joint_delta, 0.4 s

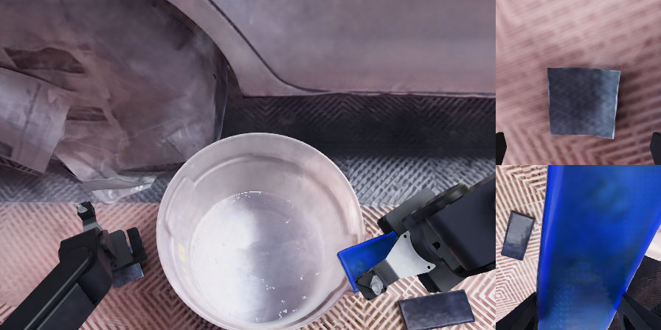R joints -80 52 96 -97 -29 68 41, 404 -271 362, 12 -2 -99, 83 55 9, 54. L joints 27 -14 -43 56 52 46 -54, 437 216 69, 10 5 -99, 42 -91 -1, 99. Camera 273 -62 896, 42 1 -91, 2 -100 0

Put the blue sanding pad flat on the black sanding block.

R532659464493716527272486 L500500500500500500500501
